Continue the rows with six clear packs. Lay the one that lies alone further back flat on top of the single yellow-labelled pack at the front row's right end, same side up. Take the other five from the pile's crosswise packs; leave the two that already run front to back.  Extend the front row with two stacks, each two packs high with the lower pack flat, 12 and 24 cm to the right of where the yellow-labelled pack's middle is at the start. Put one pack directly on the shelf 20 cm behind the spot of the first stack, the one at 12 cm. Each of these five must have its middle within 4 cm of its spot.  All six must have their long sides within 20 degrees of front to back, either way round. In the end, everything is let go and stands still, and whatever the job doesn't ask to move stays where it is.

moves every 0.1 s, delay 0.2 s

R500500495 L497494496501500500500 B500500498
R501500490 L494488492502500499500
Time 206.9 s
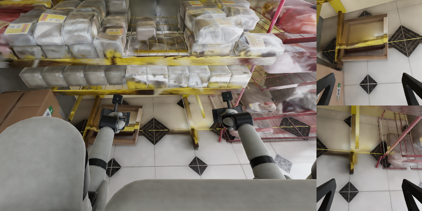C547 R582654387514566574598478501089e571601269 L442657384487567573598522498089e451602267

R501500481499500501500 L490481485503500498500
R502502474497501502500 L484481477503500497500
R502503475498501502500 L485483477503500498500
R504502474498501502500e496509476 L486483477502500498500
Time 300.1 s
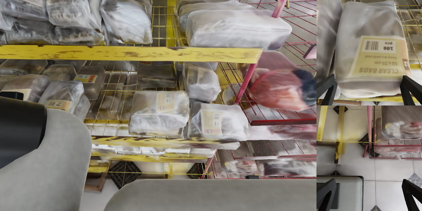C547 R586683295500579562600500500089e606582214 L411599331501545589600500498081e418503253

hold
hold
hold
hold
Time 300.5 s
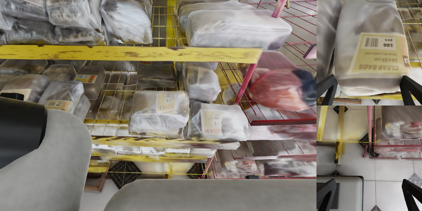C547 R586683295500579562600500500089e606582213 L411599330502545589600500498081e418503252

B495499500
B490499500
B485499500
B482499500
B481499500
B481499500
B481498500
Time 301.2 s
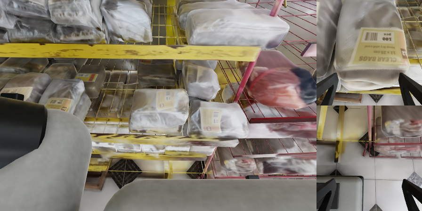C547 R584682296500579562600500500089e604581215 L409598331502546589600500498081e416502254

B481498500
B481498500
B481498500
B482499499
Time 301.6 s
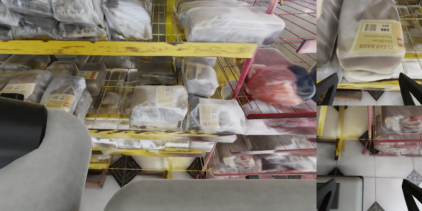C547 R585682293500579562600500500089e606581211 L411598328502546589600500498081e418502251

B482499499
B482499500
B481498500
B481498500
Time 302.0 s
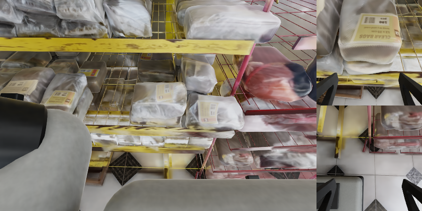C547 R587683294500579562600500500089e607582212 L412599329502546589600500498081e419503251

B481498500
B481498500
B481499500
B481499500
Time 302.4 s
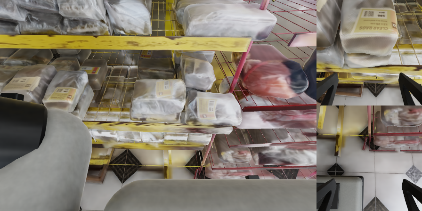C547 R585682293500579562600500500089e605581211 L411598328502546589600500498081e418502250

B481499500
B481498500
B481498500
B481498500
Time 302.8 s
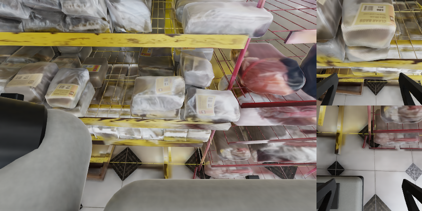C547 R586683291501579562600500499089e605583210 L412600329503546589600500497081e418503252

B481498500
B482499500
B482499500
B487499500
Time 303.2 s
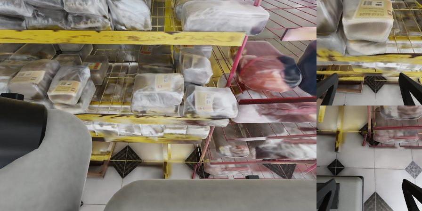C547 R587683294500579562600500501089e608582212 L411599327501546589600500499081e419503249

B491499500
hold
hold
hold
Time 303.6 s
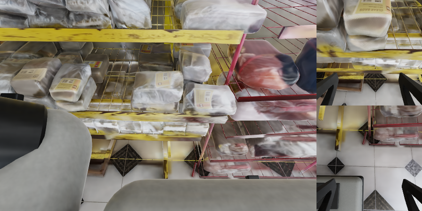C547 R584684294500579562600500501089e605583213 L409600329501546589600500499081e417504251

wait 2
L505499502500503500500
L509498505500505500500
L517497509501511501500
L524495513501516500500
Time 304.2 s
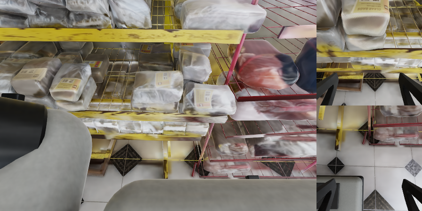C547 R584684295500579562600500501089e605583213 L411601329504546588600499496081e417504251

L528495516501519500500
L528495516501519501500
L529494517501519500505e494507497
L529495516501519500505e494508496
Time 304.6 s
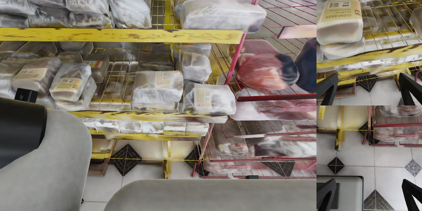C547 R584684295500579562600500501089e605583213 L422599334526546585596500471081e416505252

L529491519503520500500
L531491519502520500500
L529492517501519500500
L530493516502519500500
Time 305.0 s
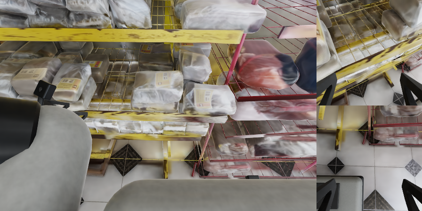C547 R584684295500579562600500501089e605583213 L434599339548546575584499446084e414509252

L529494516502520500505
L529496516501520500505
L528497518501519499500
L528497521501519499500
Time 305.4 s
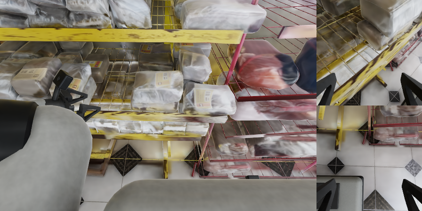C547 R584684295500579562600500501089e605583213 L446597345567545558566500425088e411516254

L527499524501519498500
L527500526501519498500
L527501527501519497500
L528500526501518496500
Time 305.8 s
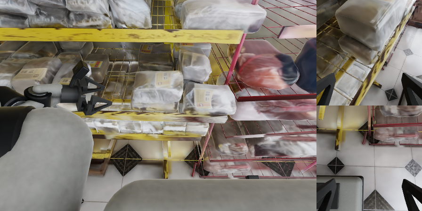C547 R584684295500579562600500501089e605583213 L456597354581546537542500409088e408533258

L519497518501510496500e509544516
L516491520503510497500
L512490521503512499500
L514492523502511498500
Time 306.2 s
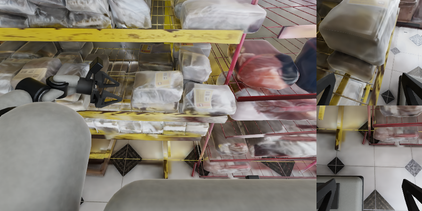C547 R584684294500579562600500500089e605583213 L463600360588544519523498403088e410556264

L512491513502507498500
L507493512502506499500
L503497511501507500500
L504496513502507500500
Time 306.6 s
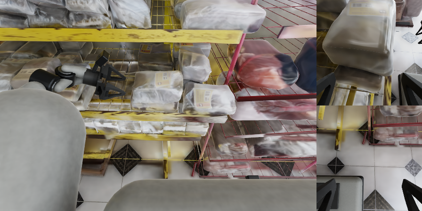C547 R584684294500579562600500500089e605583213 L467599367590542510511499401088e416562272

L507493510502507499500
L505494510502506499500
L503495507502504500500
L503496507502504500500
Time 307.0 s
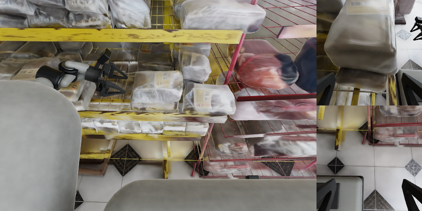C547 R584684294500579562600500501089e605583213 L467599370591542502503499400088e420564278

L501496507501505500500
L501496508501504500500e509490516
L502494506502502500500e504489510
L501491505
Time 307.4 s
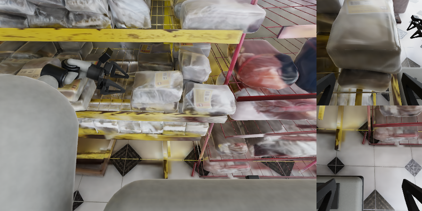C547 R584684294500579562600500501089e605583213 L468600372591542496497498400088e423564283

L500492503
L499493503
L499493503
L499494502
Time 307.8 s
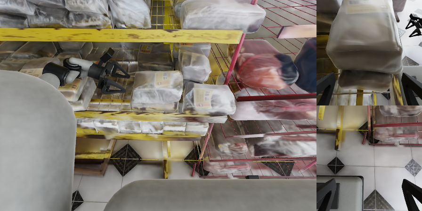C547 R584684294500579562600500501089e605583213 L468600372590543495496498400088e424563284

L500495502
L500497501
L500497501
hold
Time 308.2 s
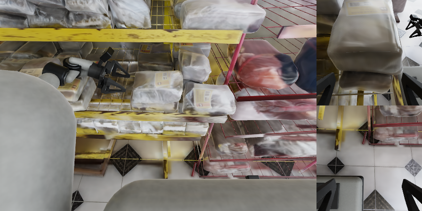C547 R584684294500579562600500501089e605583213 L468599373591542496496499400088e424563284

hold
L506500500
L513502499
L521504497500501501500
L525508495
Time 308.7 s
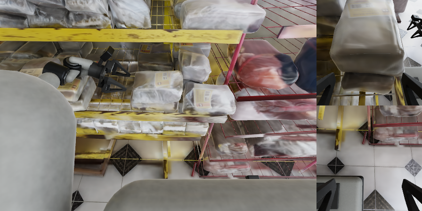C547 R584684294500579562600500501089e605583213 L470598374591542498497501400088e424563284

L518507496
L513507497499501501496e501496502
L513507497e501495503
L509503498
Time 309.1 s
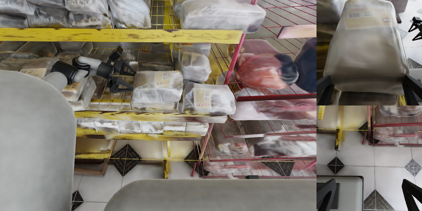C547 R584684295500579562600500501089e605583213 L478600372590543496495501400088e424563284

L504499500
L504498500
L504499500499500500477
L503500500499500500477
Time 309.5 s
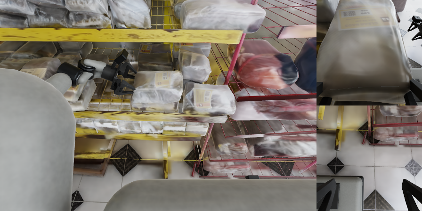C547 R584684294500579562600500501089e605583213 L481601372590543495495501400085e425562285

L504500499499500500465
L505500499500500500475
L504500499500500500460
L502500499499500500460
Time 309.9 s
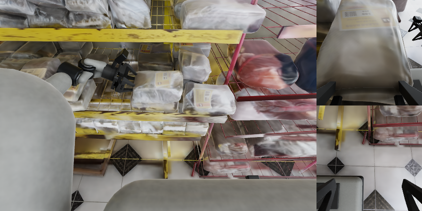C547 R584684295500579562600500501089e605583213 L481601372590543496495501400061e425562285

L501500499499500500460
hold
hold
L500498499500501499490
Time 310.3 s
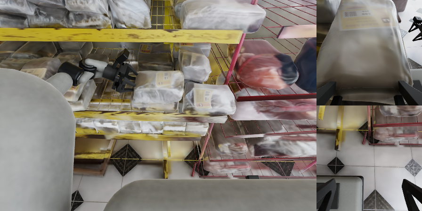C547 R584684294500579562600500501089e605583213 L481601372590543496495500400061e425562285

L498495499500501497490
L496493500500500496490e499494501
L496491501500500495490e499494501
L495487503501500496490
L496487502501500496490
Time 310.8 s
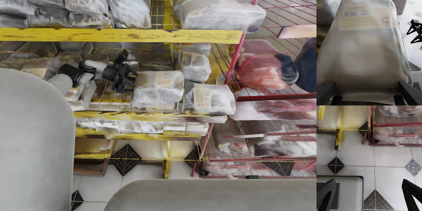C547 R584684295500579562600500501089e605583213 L482601371592539494494499400061e425562285

L496488503502500497490
L497490503
L497493503
L498494503
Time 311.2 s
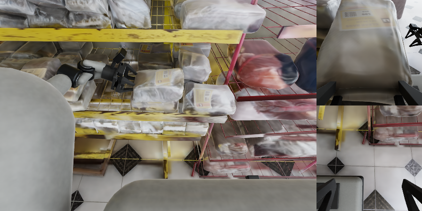C547 R584684294500579562600500501089e605583213 L481599371593537494494499400060e425562285

L498493503
L497493502
L498494502
L500496501
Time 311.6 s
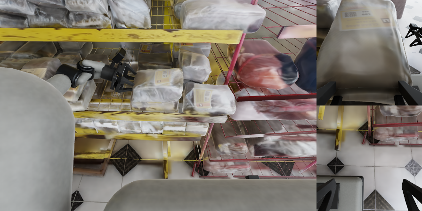C547 R584684294500579562600500501089e605583213 L481598371593537494494499400060e425561285

L500497501
L500497501
L499498501
L500498501
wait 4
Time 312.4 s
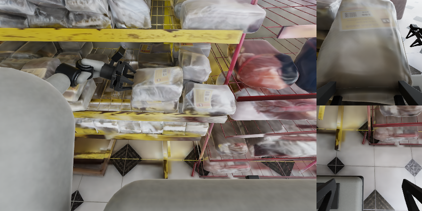C547 R584684294500579562600500501089e605583213 L480598372593536495494500400060e424561284

hold
L498500498499497500490
L495500497499494500490
L490502493499489500490
L486508489498484501490
L482510486498482501490
L480510485498481501490
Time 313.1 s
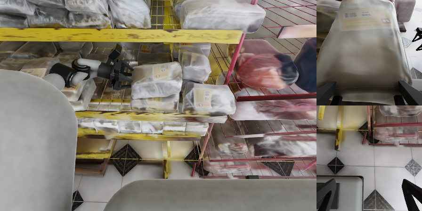C547 R584684294500579562600500501089e605583213 L478595371593535509509502400061e419558278

L479509486498480500490
L479506486498481500490
L478506488499481500490
L477506489500481500490
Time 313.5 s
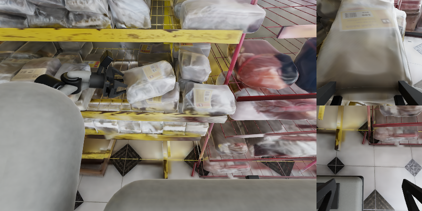C547 R584684294500579562600500501089e605583213 L470596367588534534536500407061e411550267

L476506490500481500490
L476505491499481500490
L476503492500480500490
L477502492500481500490
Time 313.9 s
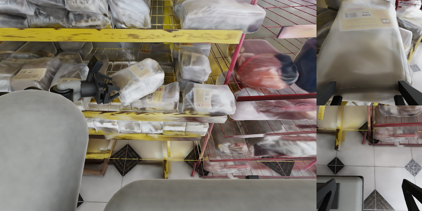C547 R584684294500579562600500501089e605583213 L461597364575534556560500420061e408540260

L477502491500481500490
L476503492501481500490
L477503492501481500490
L479504492500481500490
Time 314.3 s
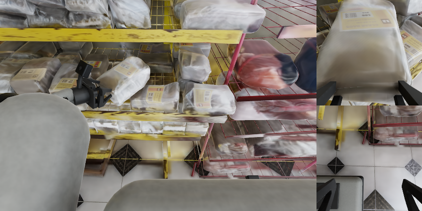C547 R584684294500579562600500501089e605583213 L451597362557532576580500440061e407532257

L483506493500481500490
L486508496500481500490
L490513497499482500490
L492516497499483500490
